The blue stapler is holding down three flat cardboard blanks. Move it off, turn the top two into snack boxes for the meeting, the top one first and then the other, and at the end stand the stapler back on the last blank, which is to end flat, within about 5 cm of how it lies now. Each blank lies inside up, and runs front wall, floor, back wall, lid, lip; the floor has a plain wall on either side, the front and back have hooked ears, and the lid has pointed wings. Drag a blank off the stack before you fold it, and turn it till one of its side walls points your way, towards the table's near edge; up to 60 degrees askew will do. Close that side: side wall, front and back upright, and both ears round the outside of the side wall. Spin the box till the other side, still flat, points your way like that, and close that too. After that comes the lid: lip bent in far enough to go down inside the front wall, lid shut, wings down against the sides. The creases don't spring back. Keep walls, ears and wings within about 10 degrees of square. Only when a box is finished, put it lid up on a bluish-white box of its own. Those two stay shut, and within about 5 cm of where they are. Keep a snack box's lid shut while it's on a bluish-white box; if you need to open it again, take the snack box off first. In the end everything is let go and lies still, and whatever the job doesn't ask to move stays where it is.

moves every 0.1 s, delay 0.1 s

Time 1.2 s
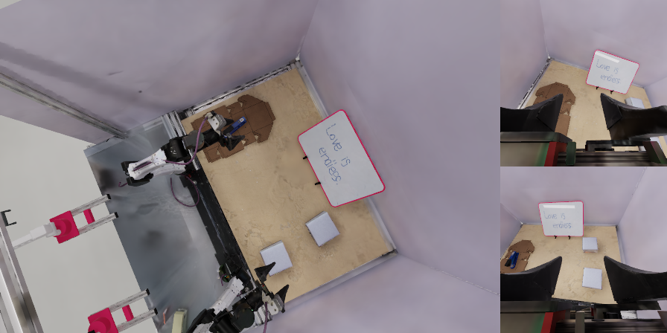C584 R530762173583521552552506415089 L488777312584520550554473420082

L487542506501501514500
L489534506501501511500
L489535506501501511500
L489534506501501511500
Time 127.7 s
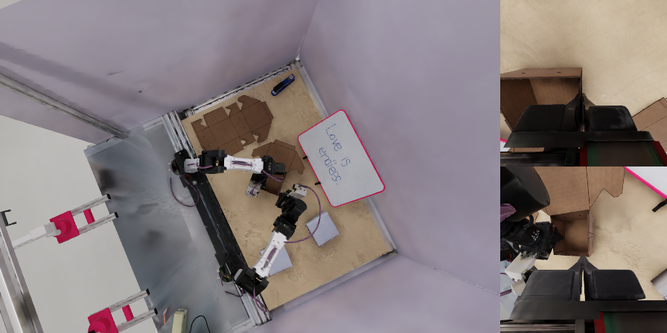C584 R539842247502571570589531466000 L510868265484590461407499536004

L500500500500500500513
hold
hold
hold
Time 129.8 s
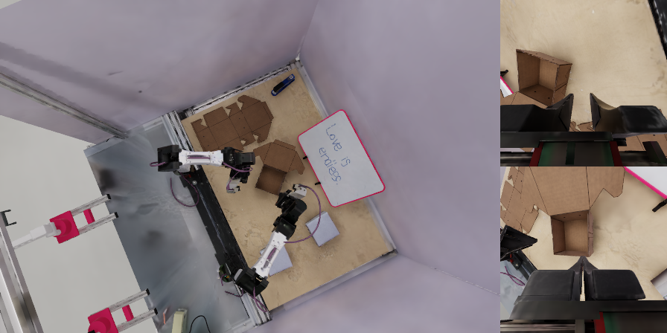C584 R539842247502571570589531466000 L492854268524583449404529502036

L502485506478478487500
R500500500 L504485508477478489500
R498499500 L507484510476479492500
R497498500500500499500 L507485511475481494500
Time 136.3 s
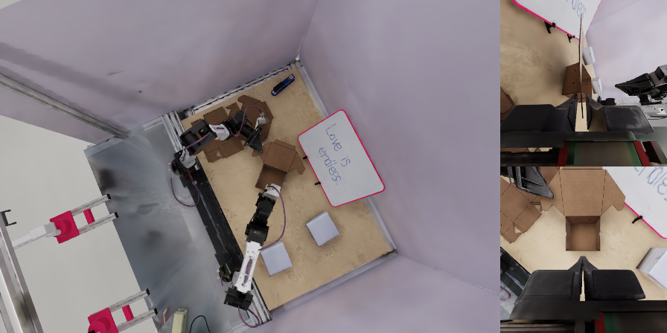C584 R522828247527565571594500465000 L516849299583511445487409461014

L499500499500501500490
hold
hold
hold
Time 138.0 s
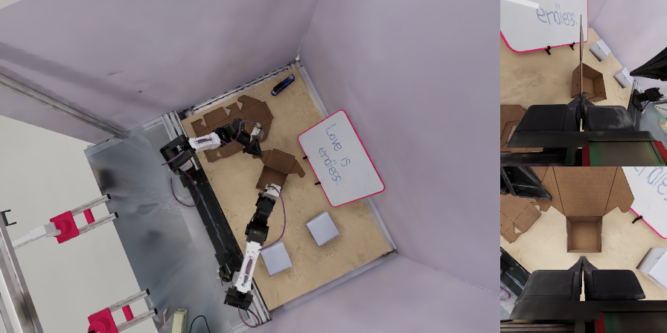C584 R522828247527565571594500465000 L515840291586522454469450419002

L490503490528498492498
L491504491528497491498
L491504493528497491498
L491506493528497491498
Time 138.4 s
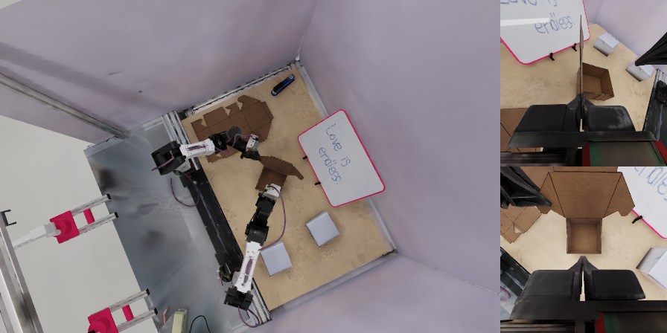C584 R522828247527565571594500465000 L513839287588525459465475410002

L492506495529497491498
L492507495529496491498
L493507495529496490498
L493507496530496490498
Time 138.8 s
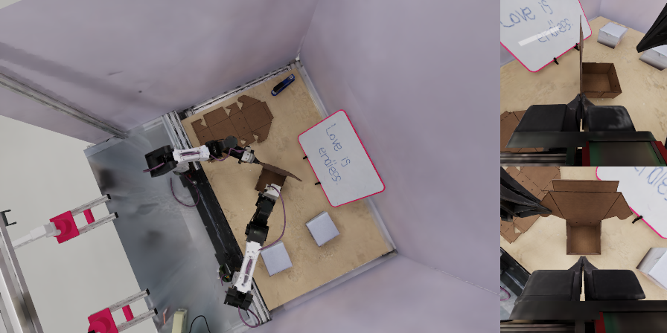C584 R522828247527565571594500465000 L512839283590526464463498407002

L494506497530496489498
L494507498530496489498
L493508499529495489498
L494508501529495489498
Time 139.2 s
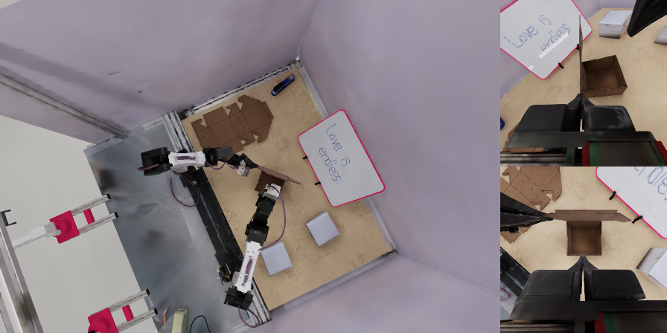C584 R522828247527565571594500465000 L510841278592526470463526411002

L494508502530494489498
L494509503530494488498
L494510504530494488498
L496507508523494491498
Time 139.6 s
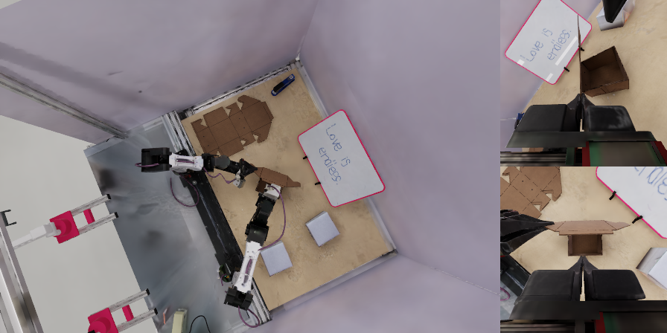C584 R522828247527565571594500465000 L509843274594524475466551421002

L497507509520494492498
L496507508518494493498
L495508505519495492498
L495506505514496494498
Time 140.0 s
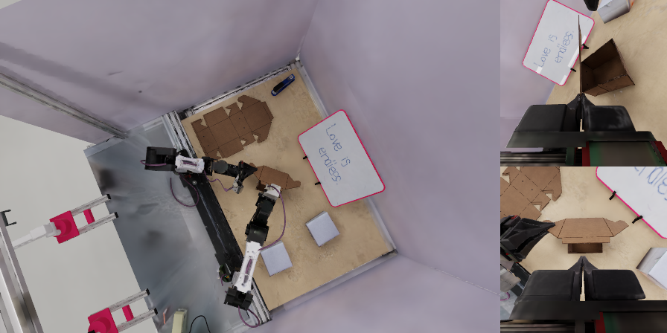C584 R522828247527565571594500465000 L509845273596520482473571435002

L494506506514496494498
L493506505514496494498
L493506503515497494498
L494504504511497496498
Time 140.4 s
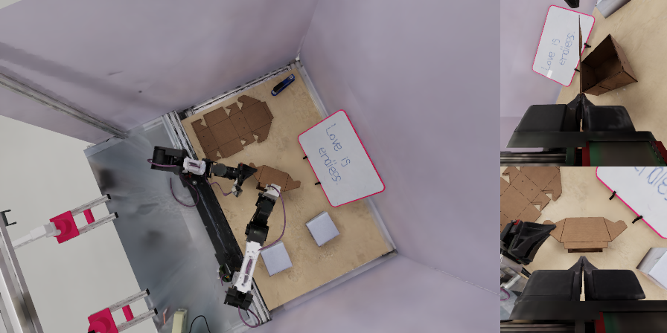C584 R522828247527565571594500465000 L508847272597517485477580445002

L494502506507497497498
L494501506503497499498
L495501505502497499498
L495500505501497499498
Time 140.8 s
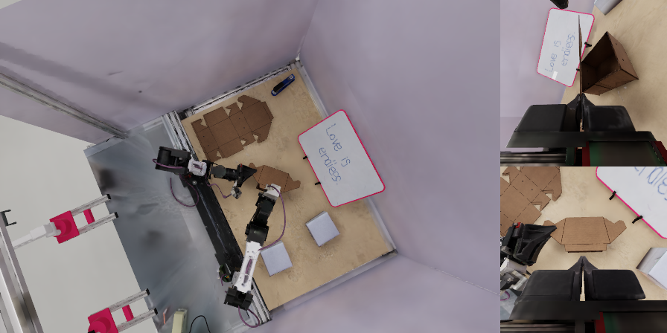C584 R522828247527565571594500465000 L508848272598517486479584450002

L495500505501498499498
L496500505
L497500503
hold
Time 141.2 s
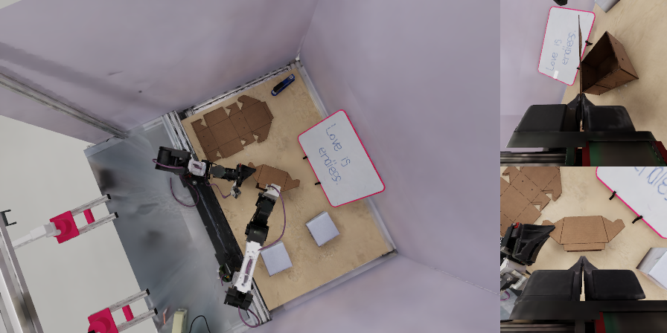C584 R522828247527565571594500465000 L507848273598516487480585451002

hold
hold
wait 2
R504505508500499500500
R507510515500497500500
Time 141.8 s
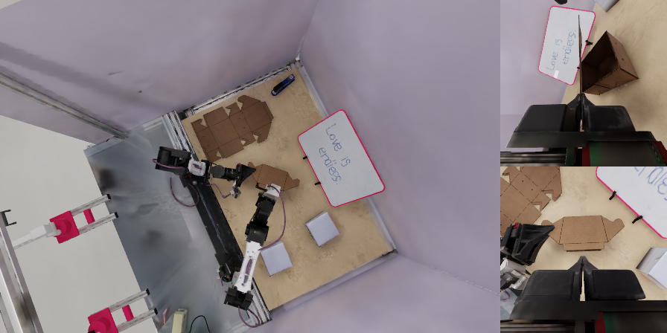C584 R522828247527565571594500465000 L507848273598516488480585451002

R508514517501496500500
R509512517502496500500
R508506512504497498500
R508505508504499498500
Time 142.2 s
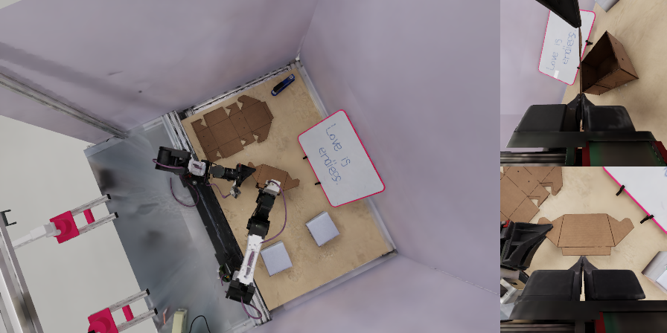C584 R522835251523568570595501468000 L507848273598516488480585451002

R506511501503500498500
R505515498
R506518499
R507516502503500498500
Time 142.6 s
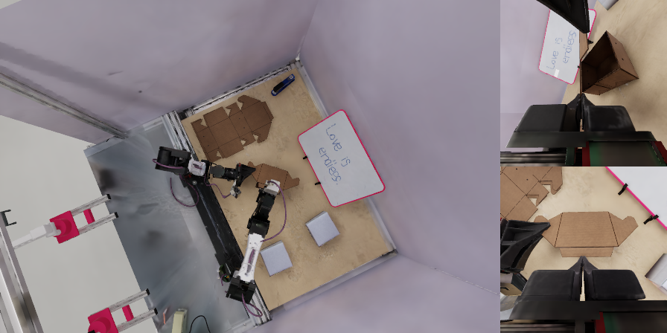C584 R521840251523567570595501468000 L507848274598516489480585451002

R509510509503500498500
R511506514503500498500
R512501518503500498500
R513495519504500498500
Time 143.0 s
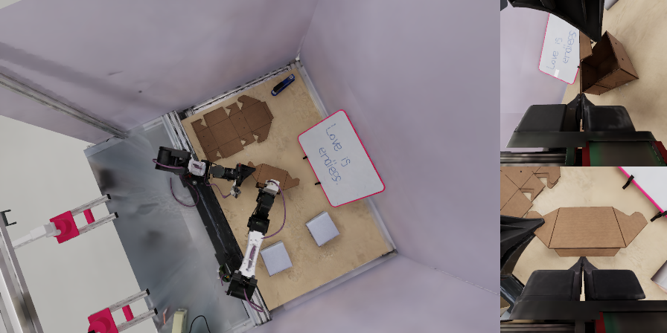C584 R522847252522568570595501468000 L507848273598516489480585451002

R513488517505500497500
R512483514505500497500
R510482510505500497500
R510483509505500497500
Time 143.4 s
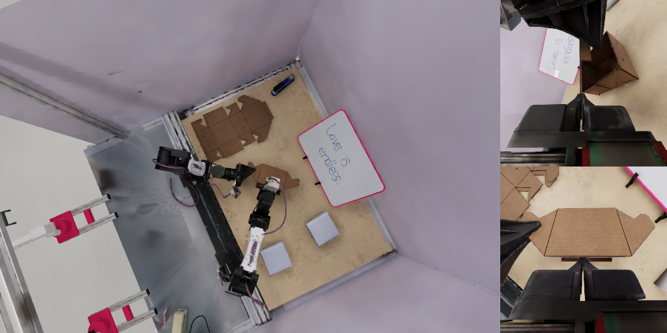C584 R522849254522569569595501469000 L507848273598516488480585451002

R505483497504501497500
R502481486504501497500
R500473482503501498500
R498466480
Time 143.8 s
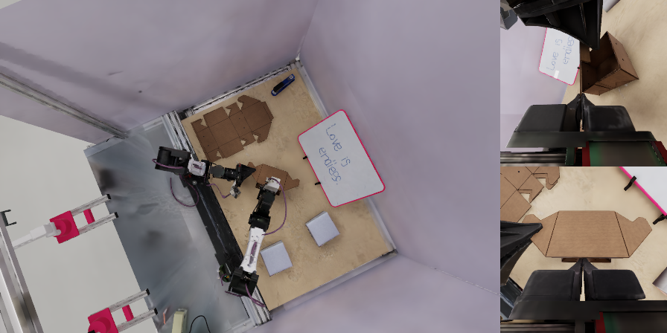C584 R522848253522568570595501469000 L507848273598516488480585451002

R501456489500500499500
R503455494496500500500
R507462507494500501500
R509475512493500502500
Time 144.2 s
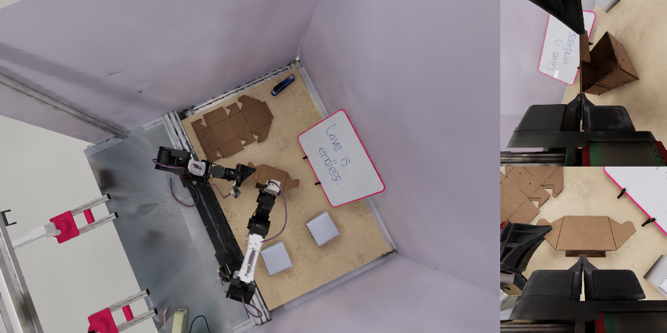C584 R522834253523565573595501469000 L507848273598516487480585451002

R508497511490501503500
R505513501488501503500
R504512498489501502500
R504505500493500502500
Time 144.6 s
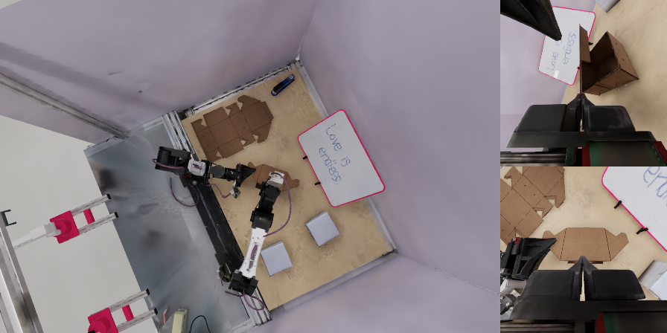C584 R524831259522569569595501469000 L507848273598516487480585451002

R505499505495500501500
R505500505496500501500
R505502503496500501500
R505502502496500500500
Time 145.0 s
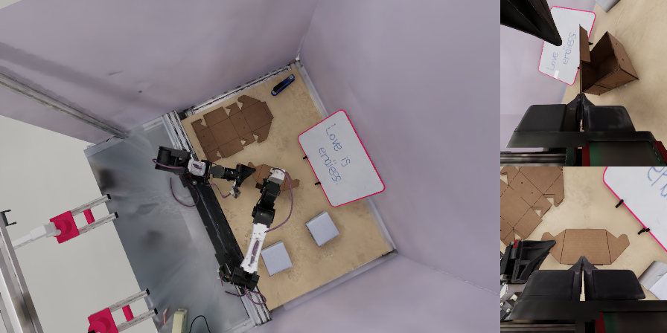C584 R525831261521571567595501469000 L507848273598516487480585451002

R505501503496500500500
R506500503496501500500
R504499500497501500500
R503500496497500500500
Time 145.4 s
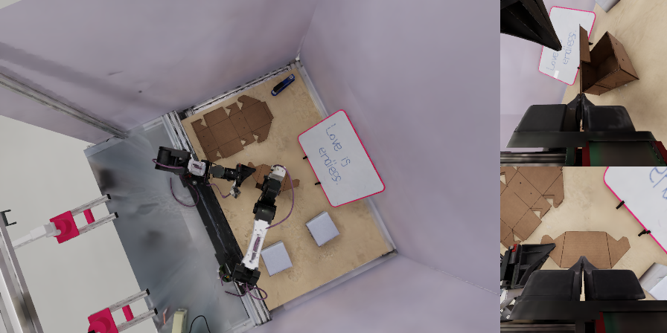C584 R526832264521572566595501469000 L507848273598516487480585451002

R502500494
R502499495
R502499495
R502498496
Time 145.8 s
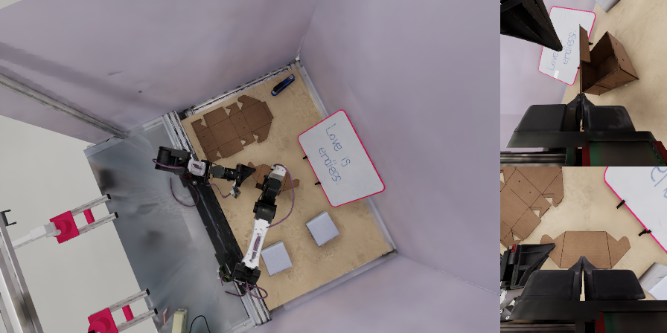C584 R526832264520573565595501469000 L507848273598516487480585451002

R502498497
R501498499
R501499500
hold
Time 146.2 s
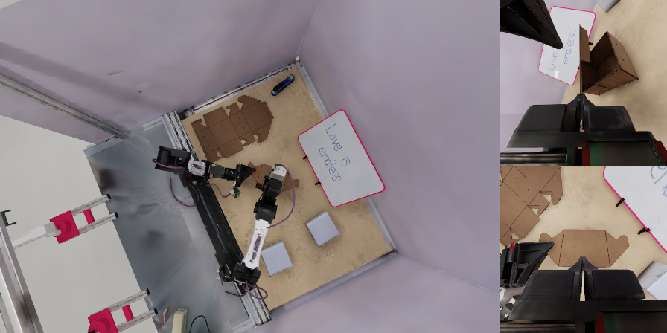C584 R527832263520574564595501469000 L507848273598516487480585451002

hold
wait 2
R498500491503501499500
R495500482506501498500
R493501472509501497500
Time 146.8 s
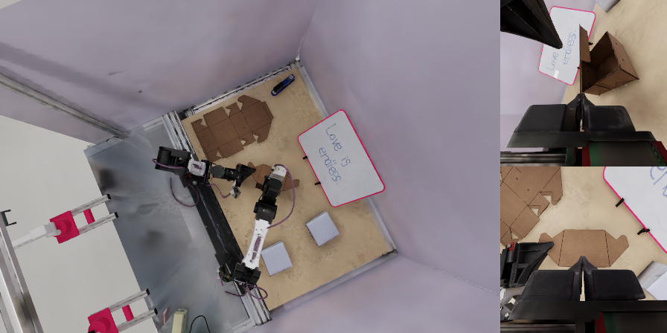C584 R526833262520574564595500469000 L507848273598516487480585451002

R492491469513501496500
R496482482515501495500
R499482493515501495500
R501494502511500497500
